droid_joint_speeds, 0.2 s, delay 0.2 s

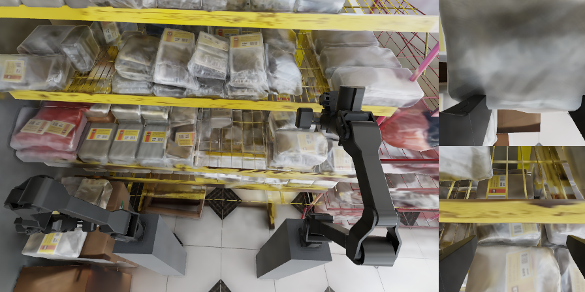R joints 0 64 71 -46 0 0, 326 -311 294, 79 -1 -62, -1 -100 0, 86. L joints 91 113 43 -21 18 89, 51 569 -83, 31 -1 -95, 2 -100 2, 57. Camera -191 0 867, 56 2 -83, 3 -100 0

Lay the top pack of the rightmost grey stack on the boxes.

[0.00, 0.00, 0.00, 0.00, 0.00, 0.00, 0.00, -0.51, 0.50, 0.29, 0.27, -0.33, -0.52, 0.79]
